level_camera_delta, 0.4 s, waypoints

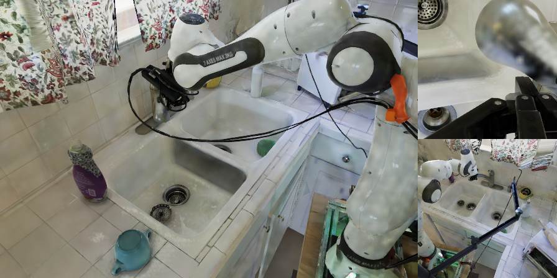R -141 582 871, -28 94 19, -77 -34 54, 0. Camera 761, 0 64 77, 100 0 0

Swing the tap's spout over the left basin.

R501500502501500501500
